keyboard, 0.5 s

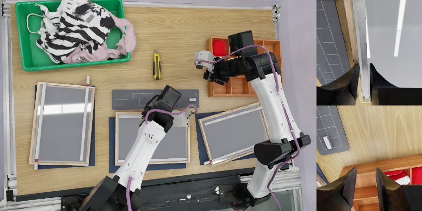R 339 773 173, -40 92 6, 14 -1 99, 33. L 122 835 12, 25 97 0, 1 0 -100, 15. Camera 864, 18 98 7, 98 -18 0

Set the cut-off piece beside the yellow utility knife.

R> a13 f7 s27 q3 x1 L> a28 r37 s2 q10 l1 x1
